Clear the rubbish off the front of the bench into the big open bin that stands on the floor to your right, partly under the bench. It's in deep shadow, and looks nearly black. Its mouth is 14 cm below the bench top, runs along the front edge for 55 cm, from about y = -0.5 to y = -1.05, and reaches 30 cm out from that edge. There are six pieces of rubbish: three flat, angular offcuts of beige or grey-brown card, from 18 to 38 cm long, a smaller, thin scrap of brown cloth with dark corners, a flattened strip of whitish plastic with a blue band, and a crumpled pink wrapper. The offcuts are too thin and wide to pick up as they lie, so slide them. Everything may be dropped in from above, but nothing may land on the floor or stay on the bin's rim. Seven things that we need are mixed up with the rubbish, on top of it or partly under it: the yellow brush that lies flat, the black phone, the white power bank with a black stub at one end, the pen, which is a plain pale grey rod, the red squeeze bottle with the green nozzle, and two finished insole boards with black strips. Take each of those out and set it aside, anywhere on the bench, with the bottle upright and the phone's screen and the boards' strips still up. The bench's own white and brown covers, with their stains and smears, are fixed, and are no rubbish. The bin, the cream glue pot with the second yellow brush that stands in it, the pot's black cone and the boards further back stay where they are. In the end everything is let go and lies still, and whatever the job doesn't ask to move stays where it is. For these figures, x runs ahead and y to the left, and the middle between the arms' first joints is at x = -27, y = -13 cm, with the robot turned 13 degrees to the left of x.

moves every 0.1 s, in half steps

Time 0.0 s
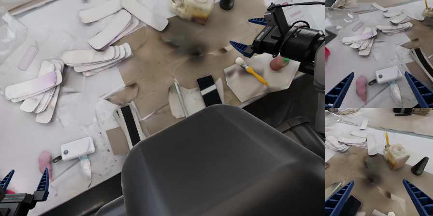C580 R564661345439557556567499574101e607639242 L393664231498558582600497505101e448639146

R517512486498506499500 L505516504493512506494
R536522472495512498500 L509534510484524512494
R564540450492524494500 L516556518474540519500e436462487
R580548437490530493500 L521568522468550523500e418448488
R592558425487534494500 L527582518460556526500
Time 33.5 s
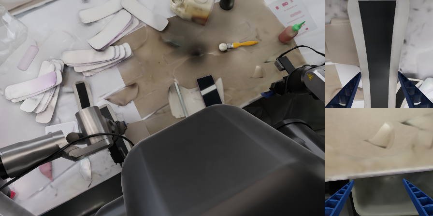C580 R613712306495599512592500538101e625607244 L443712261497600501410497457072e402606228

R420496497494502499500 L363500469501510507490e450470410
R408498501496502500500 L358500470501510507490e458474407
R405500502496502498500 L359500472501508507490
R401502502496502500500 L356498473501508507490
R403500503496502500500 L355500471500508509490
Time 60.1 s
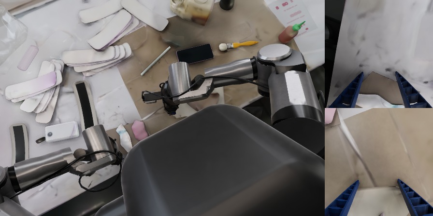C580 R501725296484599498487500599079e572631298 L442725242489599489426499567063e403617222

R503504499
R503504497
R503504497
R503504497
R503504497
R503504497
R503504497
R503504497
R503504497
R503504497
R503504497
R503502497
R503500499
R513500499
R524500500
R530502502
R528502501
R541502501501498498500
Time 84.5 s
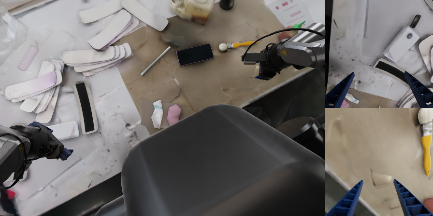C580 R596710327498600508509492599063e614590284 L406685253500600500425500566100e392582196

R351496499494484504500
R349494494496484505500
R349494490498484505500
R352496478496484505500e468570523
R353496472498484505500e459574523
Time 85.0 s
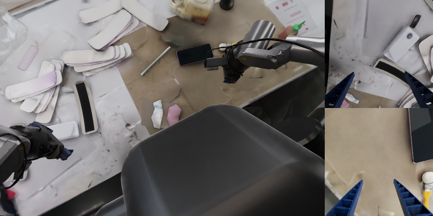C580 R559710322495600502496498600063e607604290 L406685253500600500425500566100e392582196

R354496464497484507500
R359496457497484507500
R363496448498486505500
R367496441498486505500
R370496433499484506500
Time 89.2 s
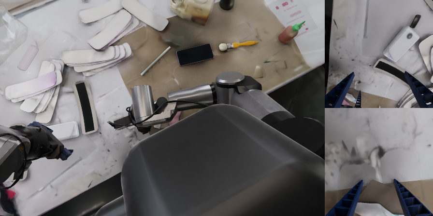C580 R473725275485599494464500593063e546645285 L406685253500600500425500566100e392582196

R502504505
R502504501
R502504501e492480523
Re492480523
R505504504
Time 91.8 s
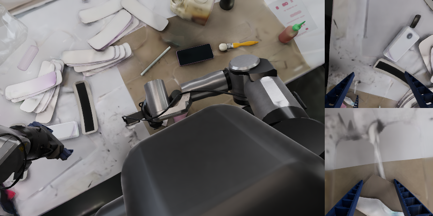C580 R485725280485599494464500593064e557637294 L406685253500600500425500566100e392582196

R573502528
R570502525
R571502523
R570502525
R571500527501506498500
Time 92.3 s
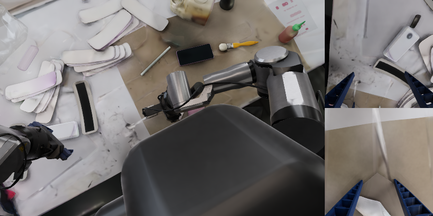C580 R502725287485599495464500593064e573632297 L406685253500600500425500566100e392582196

R570500529501510498500
R568502528498510499500
R568500528498510499500
R573500528501510498500
R570500525500510500500
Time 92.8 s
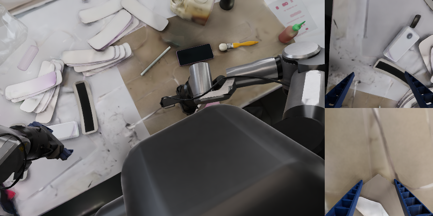C580 R519725294485599496473500596064e587624296 L406685253500600500425500566100e392582196

R571500523500510500500
R571500523501510498500
R570500520500510500500
R572502521498512499500
R573502517499512497500
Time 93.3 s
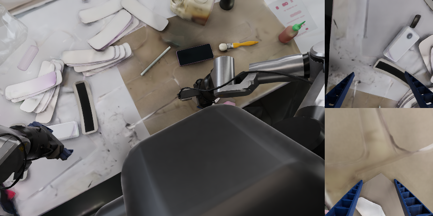C580 R536725299484599497482500598065e599616293 L406685253500600500425500566100e392582196

R571502518501510498500
R568502515501508498500
R566500514501510498500
R562500512498510499500
R561502510498508499500
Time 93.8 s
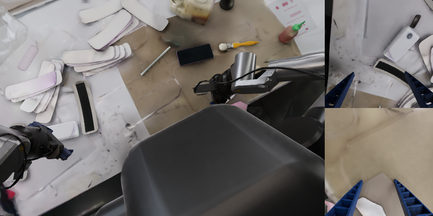C580 R552725303484599498489500599065e606608290 L406685253500600500425500566100e392582196

R559502509501508498500
R558502506501508498500
R557502506499508497500
R557502506499508497500
R555502505500508500500
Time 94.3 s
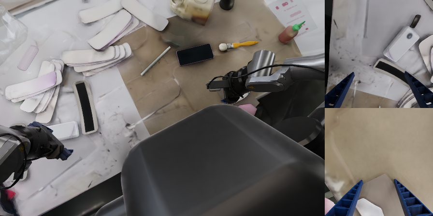C580 R565725306484599500496500600065e610602288 L406685253500600500425500566100e392582196

R557502504500508500500
R556502503499508497500
R556502503499508497500
R555500500498506499500
R559500500499508497500
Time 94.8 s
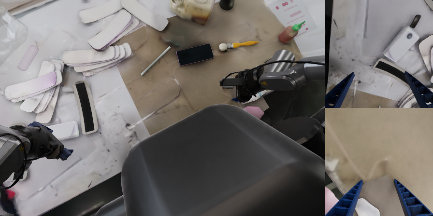C580 R576725307484599500502500600065e612598286 L406685253500600500425500566100e392582196

R556502501501508498500
R555502500500506500500
R555500498498508499500
R558500497499510497500
R554500498501508498500
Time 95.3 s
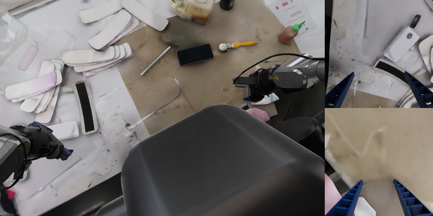C580 R591725307484599501509500600065e614595283 L406685253500600500425500566100e392582196

R555500498501508498500
R555500498500508500500
R554500498500508500500
R556502497499510497500
R555502494499508497500
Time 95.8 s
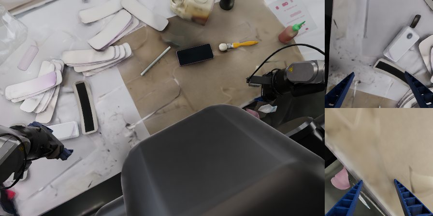C580 R604725307485599502515500599065e617594280 L406685253500600500425500566100e392582196

R553500495500508500500
R552502492500508500500
R548490491
R542480490
R531458494
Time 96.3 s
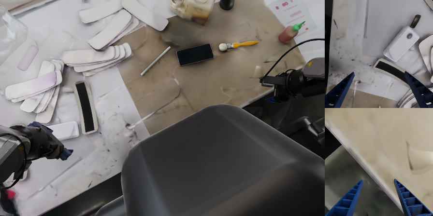C580 R615722305484599503519500598065e619592276 L406685253500600500425500566100e392582196

R519440496
R505460498
R503488497
hold
hold
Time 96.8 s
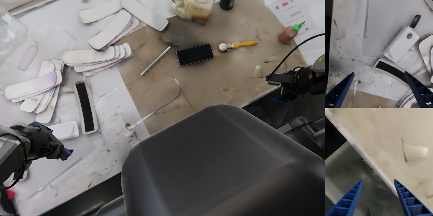C580 R617716305485599503519500598065e619586277 L406685253500600500425500566100e392582196

hold
R516494488496500498537
R536488474493500497537
R564480460490500493523
R574476452488500492505
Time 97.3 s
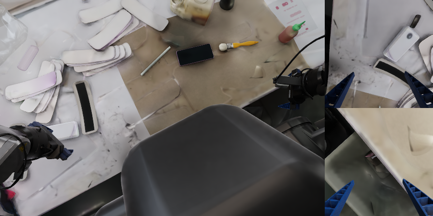C580 R625713299487599498518505598100e619583276 L406685253500600500425500566100e392582196

R582476449486500492500
R580476448486500492500
R581474451486502492500
R580474448486502492500
R566480459490500493500
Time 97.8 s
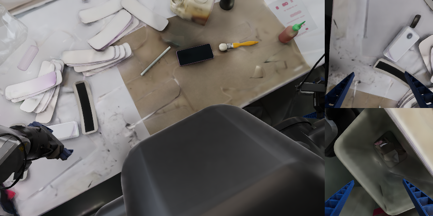C580 R643707288493599487519514597101e619582275 L406685253500600500425500566100e392582196

R550486466492500494500
R523494482
R508498492
hold
hold
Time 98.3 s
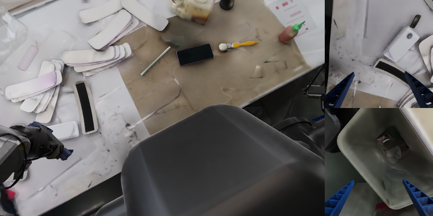C580 R649705284495598483519517597101e619582275 L406685253500600500425500566100e392582196

hold
hold
hold
hold
hold
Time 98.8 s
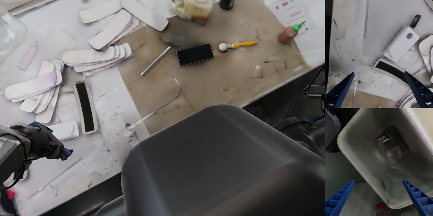C580 R649705284495598483519517597101e619582275 L406685253500600500425500566100e392582196

hold
hold
hold
hold
hold
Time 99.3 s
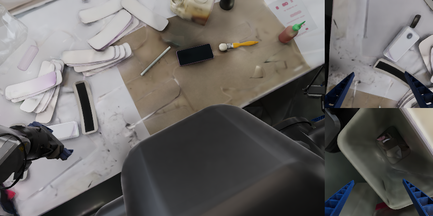C580 R649705284495598483519517597101e619582275 L406685253500600500425500566100e392582196

done
